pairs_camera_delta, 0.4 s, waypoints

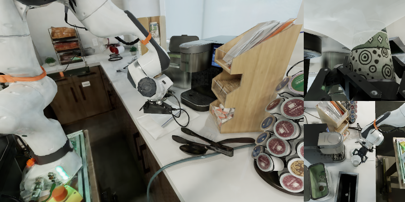R 55 -34 859, 22 4 97, -97 -3 22, 79. Camera 762, -10 -87 -49

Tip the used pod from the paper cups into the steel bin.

position x=+11 y=-10 z=+14 rotation rx=+1.7 ry=-1.1 rz=-1.6 grip=-1
